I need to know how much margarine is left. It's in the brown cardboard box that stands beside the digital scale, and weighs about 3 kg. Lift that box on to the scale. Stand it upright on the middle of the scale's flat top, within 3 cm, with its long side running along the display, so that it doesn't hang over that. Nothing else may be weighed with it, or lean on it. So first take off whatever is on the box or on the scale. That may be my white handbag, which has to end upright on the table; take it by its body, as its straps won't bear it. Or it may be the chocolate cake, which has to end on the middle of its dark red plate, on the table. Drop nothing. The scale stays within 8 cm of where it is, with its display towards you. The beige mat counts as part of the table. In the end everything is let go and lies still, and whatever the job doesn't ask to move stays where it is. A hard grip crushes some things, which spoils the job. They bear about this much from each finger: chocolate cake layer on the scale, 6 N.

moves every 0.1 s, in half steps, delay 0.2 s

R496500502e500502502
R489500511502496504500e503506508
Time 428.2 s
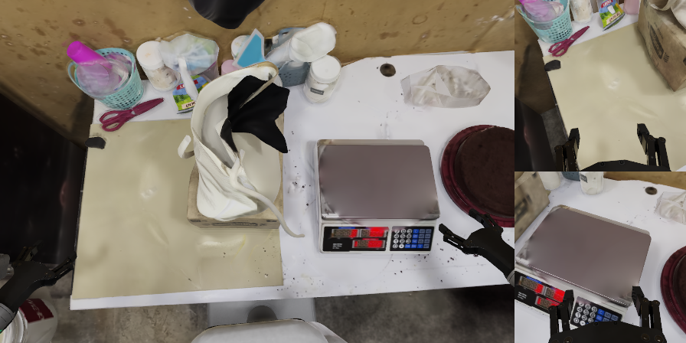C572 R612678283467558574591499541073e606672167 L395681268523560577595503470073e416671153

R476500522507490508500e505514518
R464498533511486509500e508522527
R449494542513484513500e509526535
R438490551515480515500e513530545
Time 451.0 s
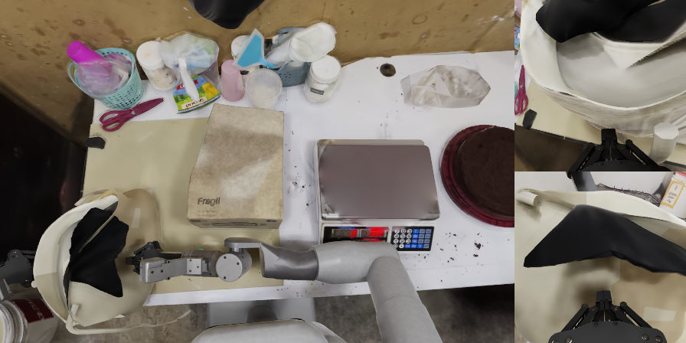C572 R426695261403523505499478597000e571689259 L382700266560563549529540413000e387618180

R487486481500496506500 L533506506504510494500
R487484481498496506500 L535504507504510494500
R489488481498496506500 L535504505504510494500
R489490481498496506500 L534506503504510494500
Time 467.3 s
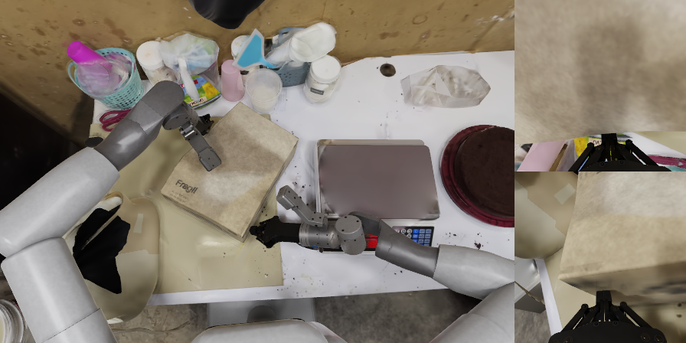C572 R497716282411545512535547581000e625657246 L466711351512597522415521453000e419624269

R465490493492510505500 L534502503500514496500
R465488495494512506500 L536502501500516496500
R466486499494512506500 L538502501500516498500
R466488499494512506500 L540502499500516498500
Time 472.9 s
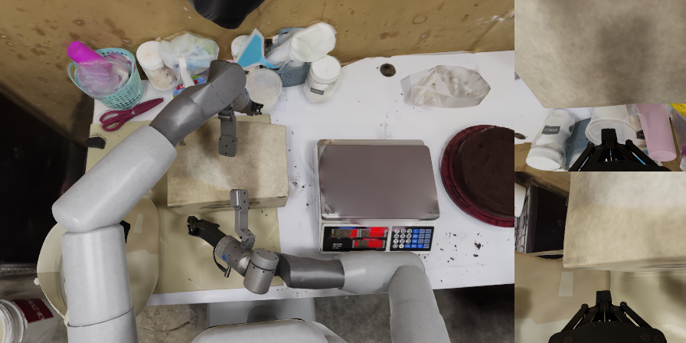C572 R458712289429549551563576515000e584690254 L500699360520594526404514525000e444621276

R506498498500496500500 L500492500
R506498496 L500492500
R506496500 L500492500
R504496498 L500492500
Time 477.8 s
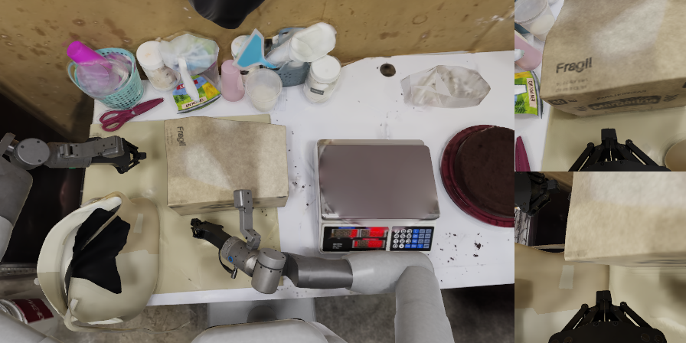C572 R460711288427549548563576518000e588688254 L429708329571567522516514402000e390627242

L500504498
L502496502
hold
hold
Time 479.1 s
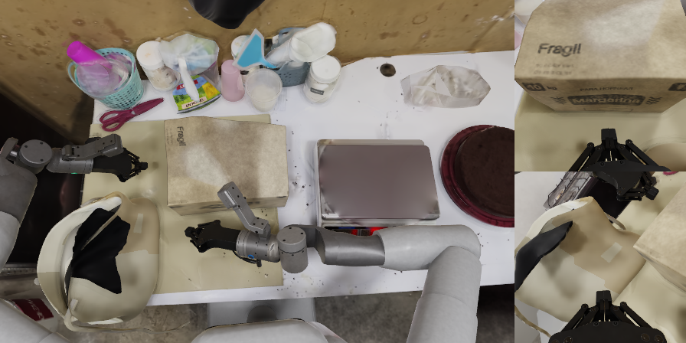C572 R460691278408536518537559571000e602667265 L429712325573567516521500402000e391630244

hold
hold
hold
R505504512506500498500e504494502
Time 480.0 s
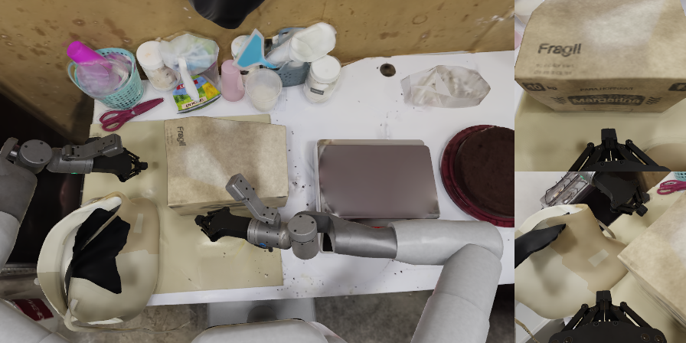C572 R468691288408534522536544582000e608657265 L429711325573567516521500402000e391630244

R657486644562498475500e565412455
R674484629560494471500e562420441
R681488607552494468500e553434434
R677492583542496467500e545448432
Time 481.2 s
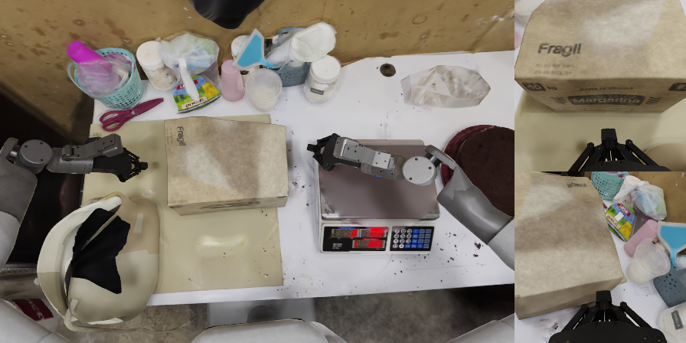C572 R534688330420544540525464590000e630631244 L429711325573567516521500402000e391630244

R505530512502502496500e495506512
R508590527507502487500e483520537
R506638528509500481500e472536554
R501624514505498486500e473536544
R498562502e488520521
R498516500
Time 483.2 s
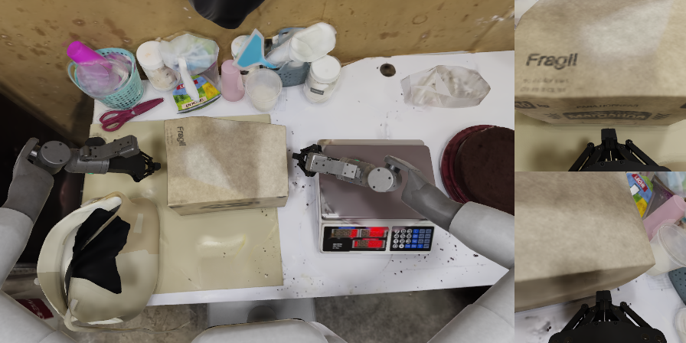C572 R527715335424549543521456587000e623638256 L437716327573566515521500402000e392633245

R492508499 L510506501
R492508499 L510506501
R492508499 L512506501
R494504498 L512504499
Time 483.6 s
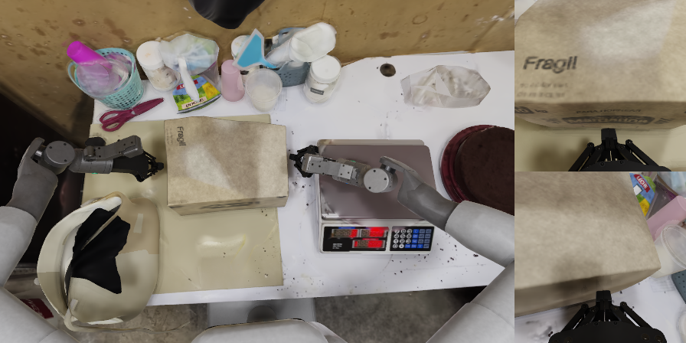C572 R525716335424549543521456587000e622639257 L438717327573566516521500402000e392634246

R494502498 L510502499
R494500496 L508500499
R492500495 L508500501
R494500496 L506500502
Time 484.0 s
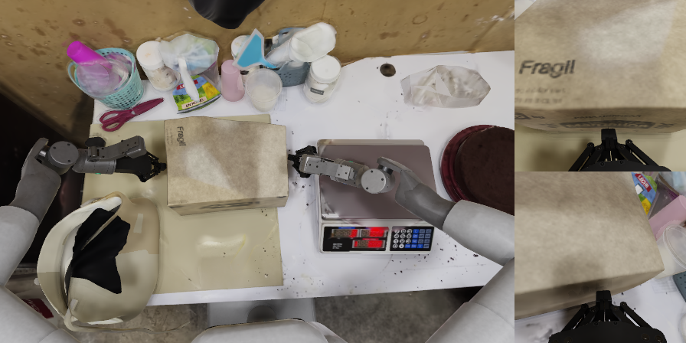C572 R524717335425550543521456587000e621639258 L440718327573566515521500402000e392634246

R494498496 L506498502
R492498497 L506498502
R494498498 L506498502
R494498498 L506498500
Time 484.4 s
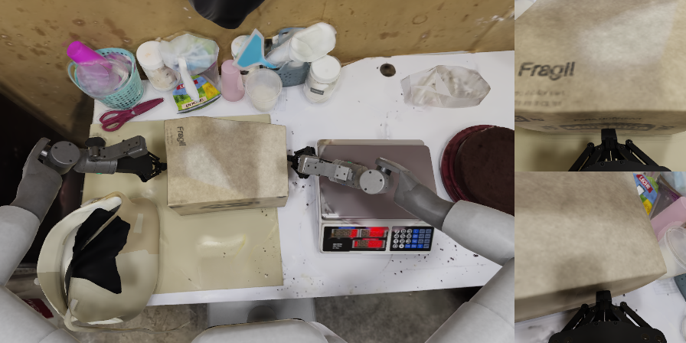C572 R523717334425550543521456588000e621639258 L441718327573566515521500402000e393634247

R494498498 L508498499
R492498497 L506500500
R490496497 L508500501
R490496495 L510500501
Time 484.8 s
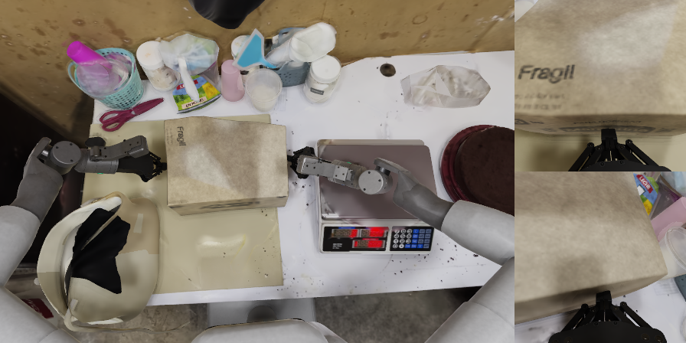C572 R523717334425550543521456587000e621639258 L441718327573566515521500402000e392634246

R488496495 L510498501
R487494493 L512498499
R485494493 L512498499
R483494493 L514498499
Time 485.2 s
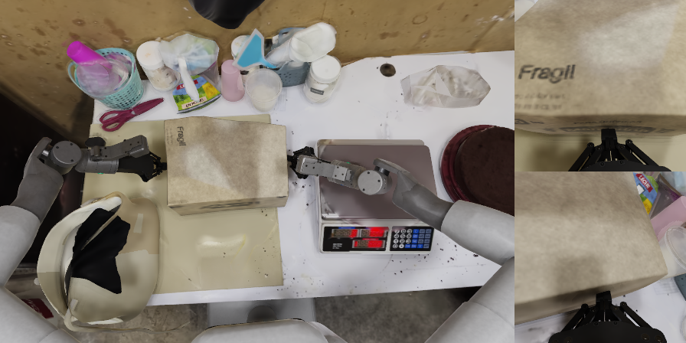C572 R523717334425550544521456587000e621639258 L441718327573567516521500402000e392634246

R485494493 L512498499
R485494493 L512498499
R485494493 L512498499
R485494493 L512498499
R485494493 L512498499
R485494493 L512498499
R485494493 L512498499
R485494493 L512498499
R485494493 L512498499
R485494493 L512498499
R485494493 L512498499
R485494493 L512498499
R485494493 L512498499
R477490488 L520492498
R471486482 L528488498
R464480477 L534484497
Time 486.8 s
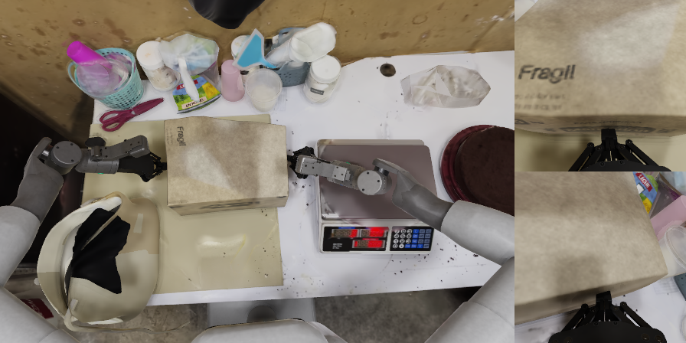C572 R523717334426551544522456587000e621639258 L441718327572567516522500402000e392633246

R458476473500496504500 L540482497
R452472472500494506500 L546478496502506496500
R443468468501492508500 L552474496502506494500
R437462465501490508500 L560470497503506492500
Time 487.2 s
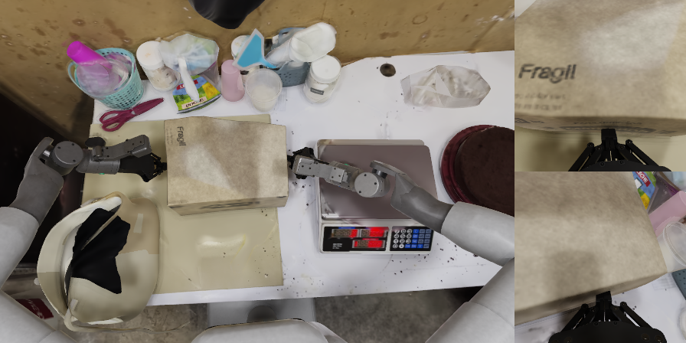C572 R523717334429552547524455586000e621639258 L441718327570569517524500403000e392632245

R431458461501488510500 L566466497503508490500
R425452460501486510500 L572460496503510490500
R417446458501484512500 L580456498503510488500
R415442462501484514500 L580454502505510486500e504500506
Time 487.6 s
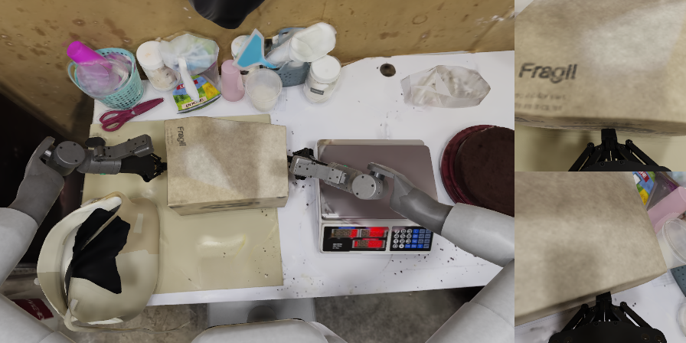C572 R523717334432554549525455586000e621638258 L441718327568571518526499403000e391631245

R413438467503484514500 L581452504505510486500
R415436468503484514500 L581448504505510486500
R415434468503484516500 L580446500505512486500
R415430468505484516500 L578440500507512485500
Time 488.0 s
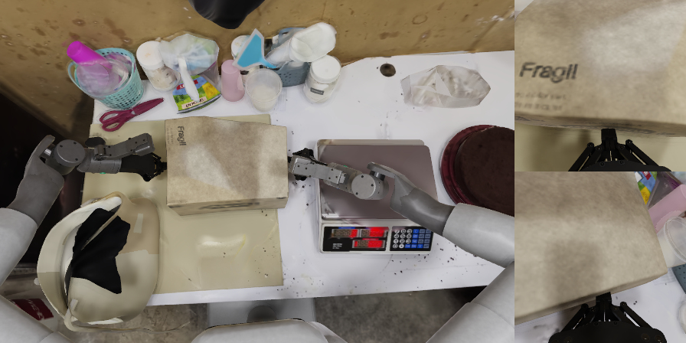C572 R523716333432556548525456586000e622638258 L441717327567572517526499403000e391631244

R417424468505484516500 L578436500507512485500
R423420468505484516500 L582430500505510486500
R429418467505484516500 L588428499505510486500
R433416467505484514500 L592426497507512485500
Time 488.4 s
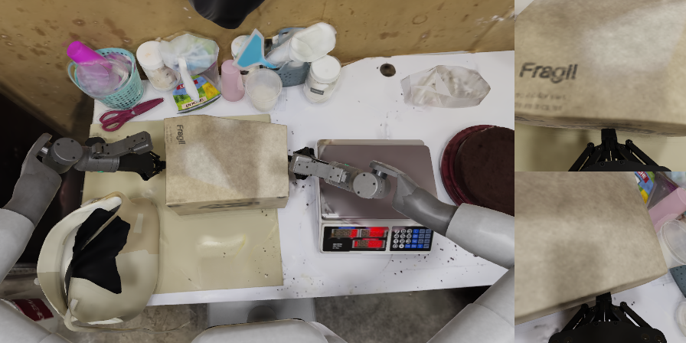C572 R523713333432556548525457587000e622636257 L441714327567572517526499403000e391630243

R439418467505484514500 L596428497507512485500
R445418466507484514500 L600428496505512486500
R449420468507486514500 L602428496505512486500
R448422470505486514500 L602430494505512486500
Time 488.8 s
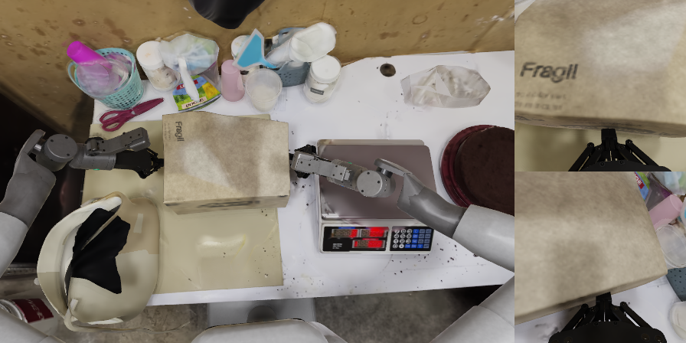C572 R523708332432556548525457587000e624634254 L442708327568571517526499403000e390628242

R448422470505484514500 L600430494507512485500
R449422468507484514500 L600428492505512486500
R451422468507484514500 L602428492505512486500
R454424469507484514500 L602428492505512484500
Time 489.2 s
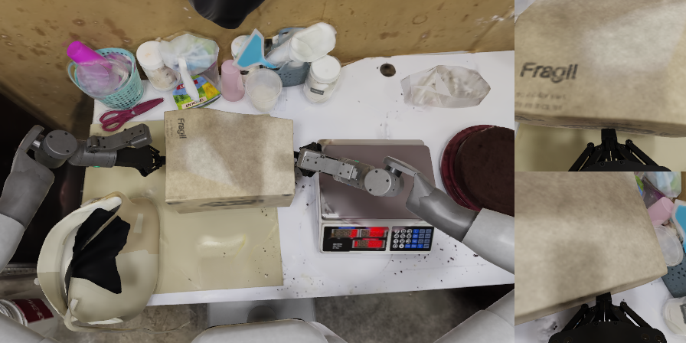C572 R526703332432555548526457586000e626633251 L445703327568571517525499403000e390627241

R454424469507484514500 L600428490505512484500
R454424469507484512500 L600428490505510486500
R451426468507484512500 L596430491505510486500
R451426468507486512500 L596430491505512486500
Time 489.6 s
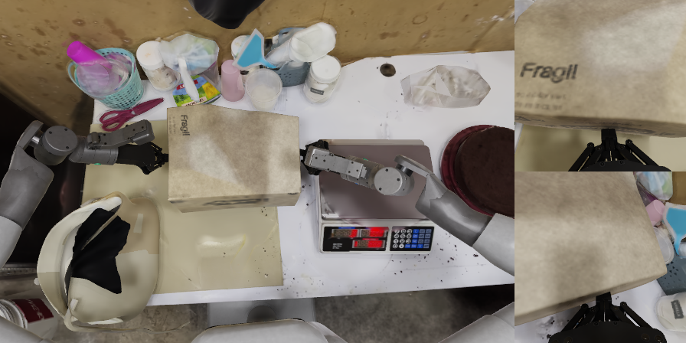C572 R529697331432555548526457586000e629632247 L448698326568571517525499403000e389625240

R453428467507486512500 L596428491505512486500
R455428467507484512500 L597428489505512486500
R457428467507484512500 L597428489505512484500
R457428467507484512500 L595428487505512484500
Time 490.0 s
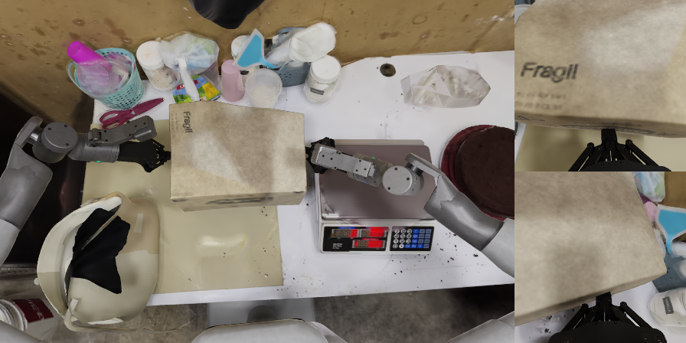C572 R532692331432554549527456586000e630631243 L451693326568571517525499403000e389623239

R457428467507484512500 L595430485505512486500
R453432467505484512500 L591432485503512486500
R457436467507484510500 L595436487503512486500
R463438467507486510500 L599438484505512488500
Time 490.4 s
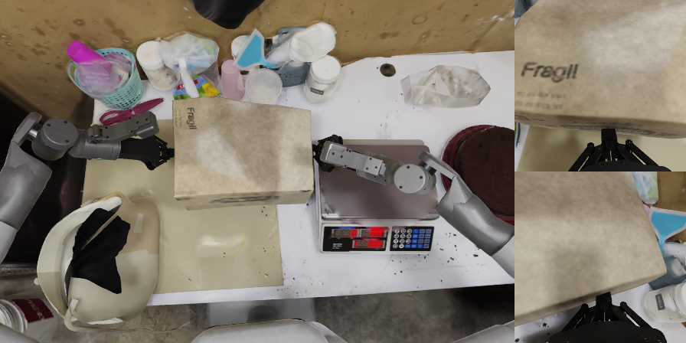C572 R535687330432554550527456585000e632630239 L454687326569570517525499403000e389622239

R467440466507486510500 L603440482505512488500
R467442468507484510500 L603440482503514486500
R467442468507484510500 L601440482503514486500
R467440468509484509500 L601438482503512486500
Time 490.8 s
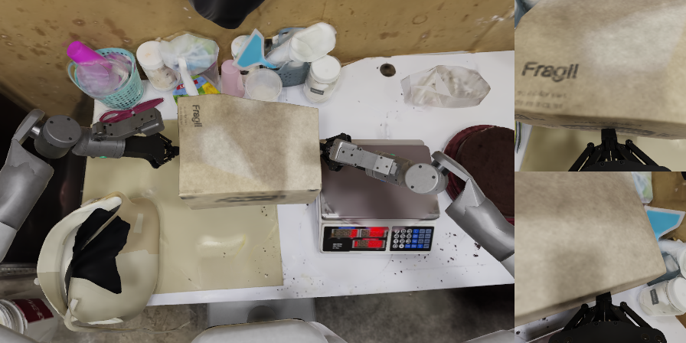C572 R539684330432553550528456585000e634630235 L458684326570570517525499403000e390620239

R466440473509486509500 L599440484505512488500
R464446469509484511500 L597448481505514488500
R465452467509484509500 L599454478503512486500
R469456468507484510500 L603456478503512486500
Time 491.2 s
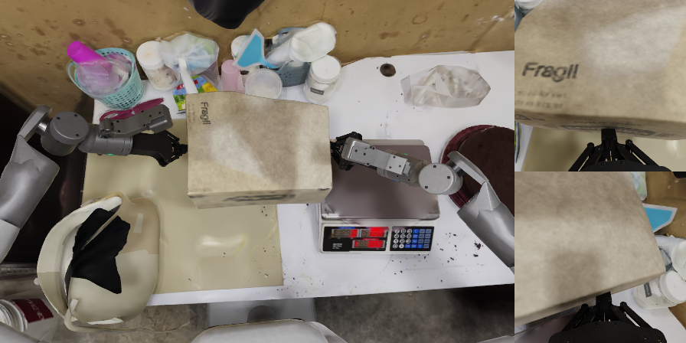C572 R545681329432553551529455585000e635631230 L463680325570569517524499403000e391619240

R469456468507484510500 L605456478503514488500
R472456470509484509500 L604456476503514486500
R476456476509486509500 L611456477503512486500
R472456476509486509500 L606458476503512486500
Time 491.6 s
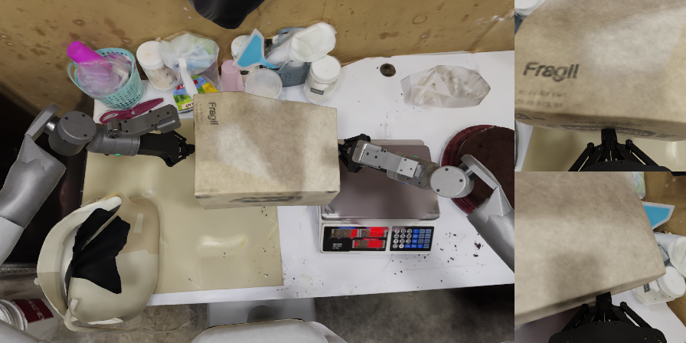C572 R549680328432552551529455585000e636632226 L468679325571568517524499403000e391619241

R472456476509486507500 L606460474501514488500
R474458476509484507500 L608462474501514488500
R476458478509484509500 L610462474501512488500
R476458480509486509500 L610462474501512486500
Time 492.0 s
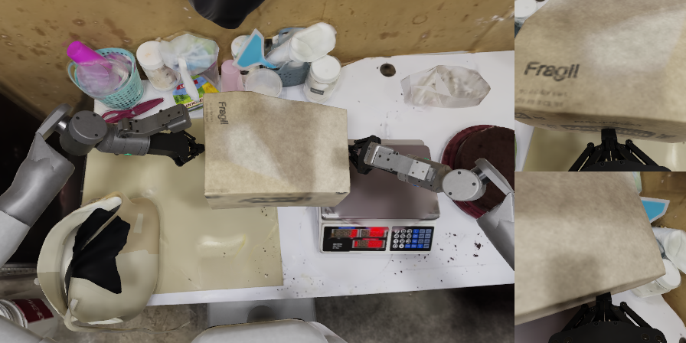C572 R555680327432552552529455584000e636632222 L474678325572568516523499403000e393618242

R476460478509486507500 L610462472501514486500
R474460478509486507500 L608462472503514486500
R472460480509486509500 L606462472503512486500
R472460480509486509500 L606460472503512486500
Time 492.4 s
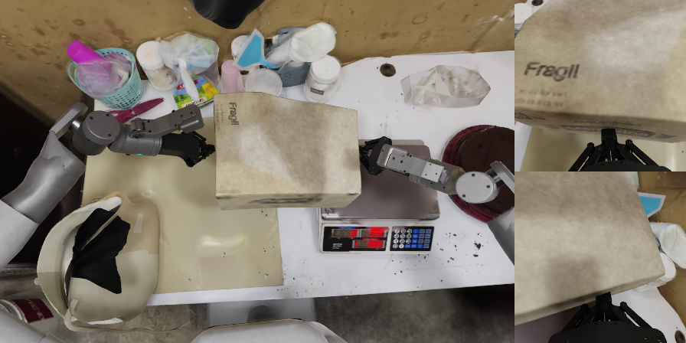C572 R561680326433552553530454584000e637633218 L480678324572567516522499403000e394617245

R474462478509486507500 L608460472501512488500
R474462480509486507500 L610462472501514488500
R475462482509486507500 L610462474501514486500
R475462482509486507500 L610460474501512486500
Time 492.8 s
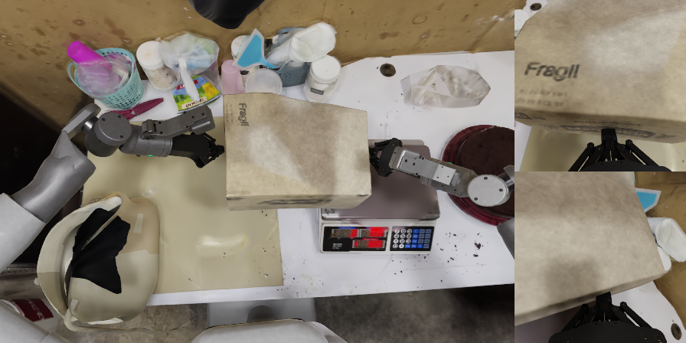C572 R567680326433551554531453583000e637634215 L485678324573567516522499402000e396617247

R475462482509486507500 L610458474503512486500
R473462482509486507500 L608460472503512486500
R473462482509486507500 L608462470501512486500
R473462484509484509500 L608460472501512486500
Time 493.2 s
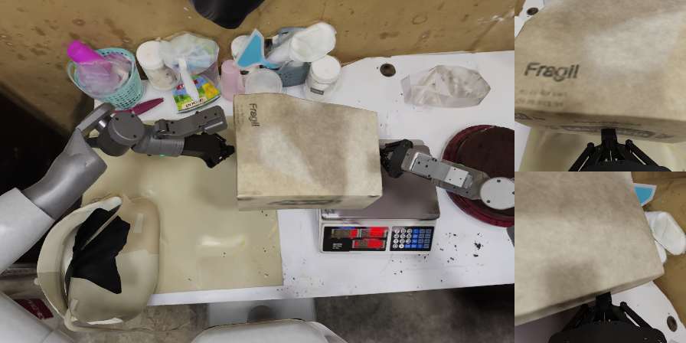C572 R573679325434551555531453582000e637634212 L491678324573566515521499402000e398616249

R475462486509486509500 L610460472503512486500
R477464486509486507500 L610460472503512486500
R475464484509486507500 L608460470501512486500
R475462486509486507500 L608458470501512486500
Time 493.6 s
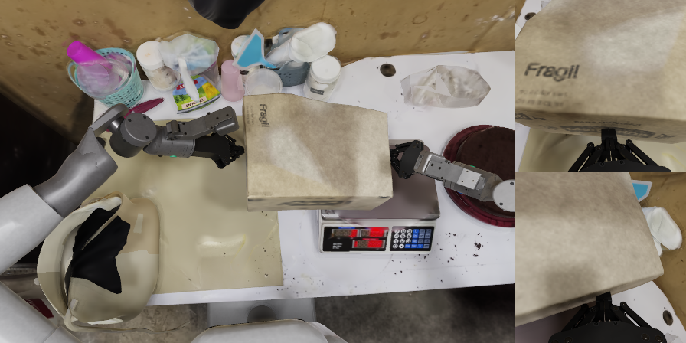C572 R578679324433550555532452582000e637635210 L497678323574566515521499402000e400616252

R473464486509486507500 L606460470501512486500
R473464488509486507500 L606460470501512486500
R473464488509486507500 L606460470501512486500
R475464490509486507500 L608458472503512486500
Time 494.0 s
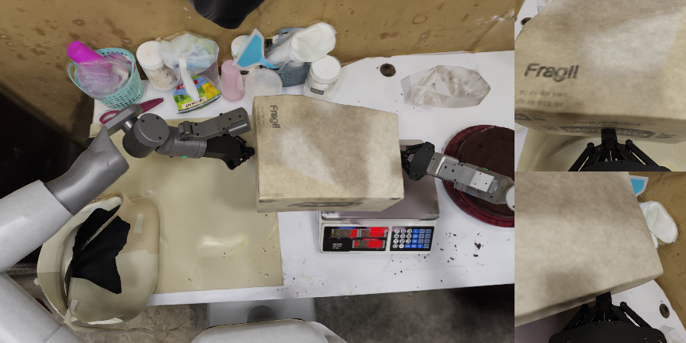C572 R584679324434550556532451581000e637635208 L503678322575565514520498402000e402616254

R475464490509486507500 L608458472503510486500
R475464490509486507500 L608458472501510486500
R475462490509486507500 L606458470501512486500
R475462492509488507500 L606458472501512486500
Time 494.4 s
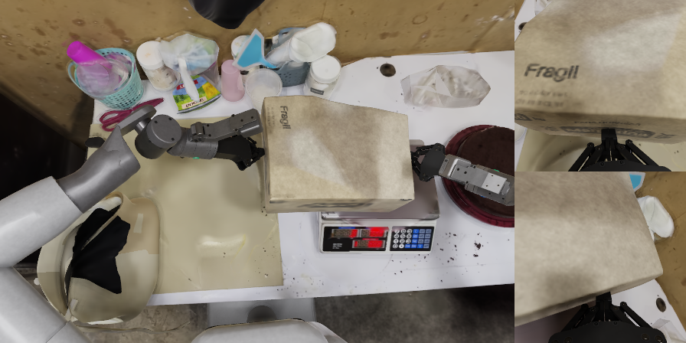C572 R590679323434549557532451581000e637636207 L509678322575565514519498402000e405616257

R463462495509488509500 L594458475503510486500
R462462495509486509500 L594456477503510486500
R465462493509484509500 L594456475501510486500
R471464492509486507500 L602456472501510486500
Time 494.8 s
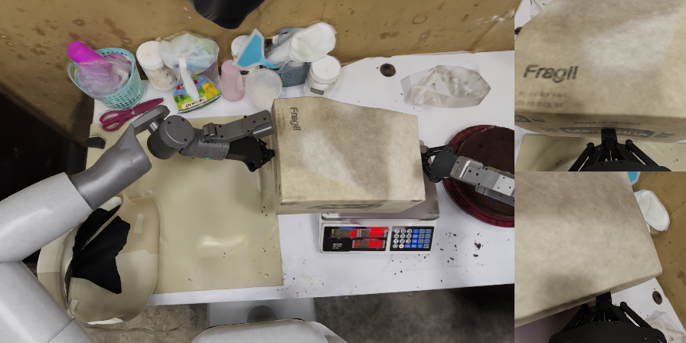C572 R596679323435549558533450580000e637636206 L514678321575564513518498402000e408615259

R475464494509488507500 L604456474501510486500
R473464494509486507500 L602456474501510486500
R474462496511486509500 L604456474503510486500
R474462498511488509500 L602456474503510484500
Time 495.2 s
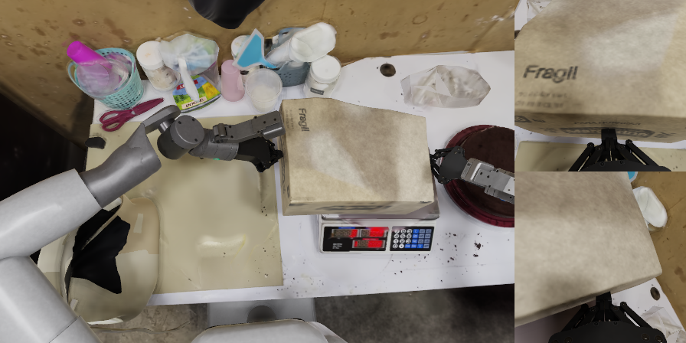C572 R601679322435549558533450580000e637636205 L520678321576564512517498402000e411615261

R464464499509488509500 L592456475501510484500
R466468497507486508500 L594454475501508484500
R468466496509486507500 L594452477503508484500
R474466500509486507500 L600452474503510486500
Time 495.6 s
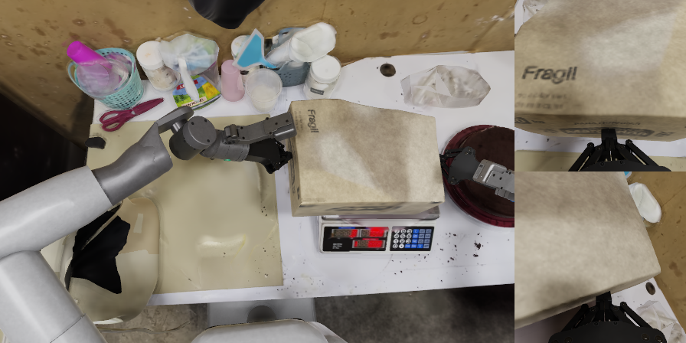C572 R606679322435548559534449579000e637636205 L525678320576564511517497401000e414615264

R474466500509486507500 L600454472503510484500
R474468502509488507500 L600452472503510484500
R472466502509488507500 L598454474501510484500
R472466502509486507500 L596450475501510484500
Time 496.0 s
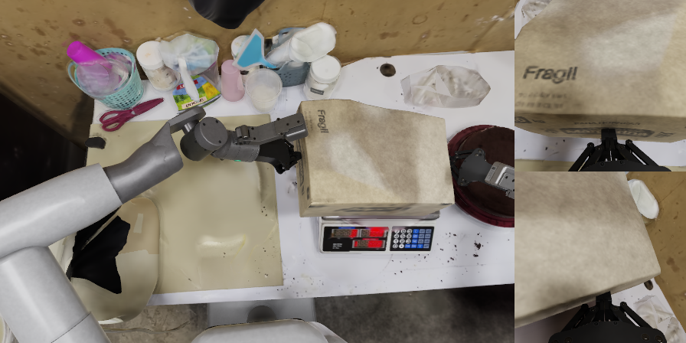C572 R612679321435548559534448579000e637636205 L530678320576564511516498401000e418615266

R466466503509486507500 L590452475501508484500
R464472505509486507500 L588458475503508484500
R464476505511486507500 L588462475503508484500
R470480506509488507500 L594464475501508484500
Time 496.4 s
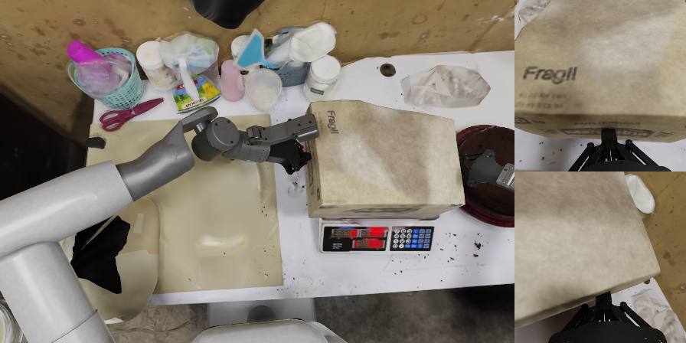C572 R617679320436547560535448578000e637636206 L536678319577563511516497401000e421616268

R474480506509488507500 L596462475501510484500
R475478508509486507500 L596460475503510482500
R473480508508486505500 L596460475503510482500
R467478509508488505500 L588458475503508482500
